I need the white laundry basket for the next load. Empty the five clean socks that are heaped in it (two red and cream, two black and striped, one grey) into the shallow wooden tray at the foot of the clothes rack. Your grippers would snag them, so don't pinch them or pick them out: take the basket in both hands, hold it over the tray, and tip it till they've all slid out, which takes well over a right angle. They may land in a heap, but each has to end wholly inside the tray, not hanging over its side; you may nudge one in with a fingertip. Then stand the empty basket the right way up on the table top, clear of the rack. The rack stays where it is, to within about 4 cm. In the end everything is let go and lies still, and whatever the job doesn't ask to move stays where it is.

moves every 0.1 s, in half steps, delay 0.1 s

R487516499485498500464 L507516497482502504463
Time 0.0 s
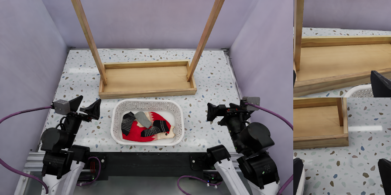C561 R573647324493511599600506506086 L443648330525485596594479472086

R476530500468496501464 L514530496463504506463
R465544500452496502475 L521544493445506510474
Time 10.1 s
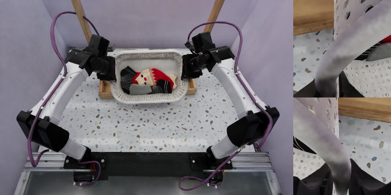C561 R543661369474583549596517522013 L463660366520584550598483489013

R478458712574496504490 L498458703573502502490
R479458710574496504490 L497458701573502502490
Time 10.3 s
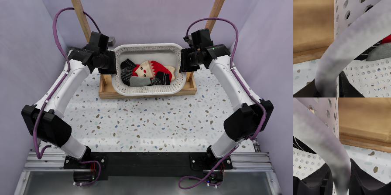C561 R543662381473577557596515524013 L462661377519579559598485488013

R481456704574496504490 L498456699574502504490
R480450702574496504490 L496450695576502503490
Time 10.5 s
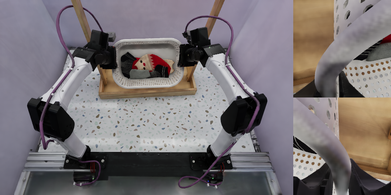C561 R542664392473571565596513526013 L462663388519573566598487486013

R480444698576496503490 L496444691576500503490
R480436693579498504490 L494436685578500502490
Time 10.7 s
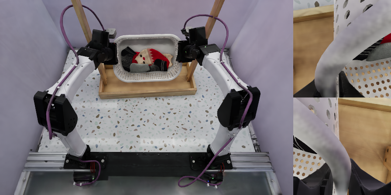C561 R541666403472565571596511527013 L461665399518566573598489485013

R482432673581498505490 L494432665580500503490
R483426652584498506490 L495428643582500502490
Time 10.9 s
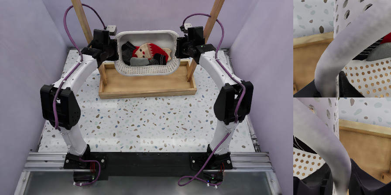C561 R541669414472557577596509528013 L461667410518558579598491484013

R489426611581498505490 L495428601580498503490
R490436575579500504490 L497440565576498503490
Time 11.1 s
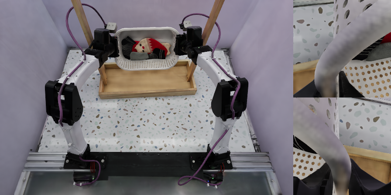C561 R540668423472546584596507529013 L460666419517548586598494483013

R494452540570500504490 L497458532569498502490
R495448522567500503490 L498454514564498502490
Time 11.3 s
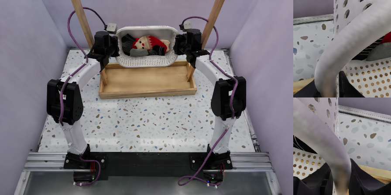C561 R540671426471538588595505529013 L460669421517540590598497483013

R497424512569500502490 L496432506566498501490
R500402509572502503490 L496410502571496501490
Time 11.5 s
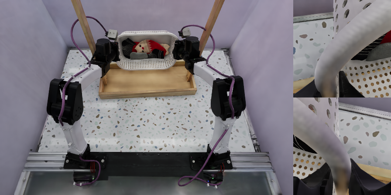C561 R540678425470534589595504530013 L460675420517536592598498482013

R502386504573502502490 L496396495572496500490
R501388497573502502490 L494396487571496501490
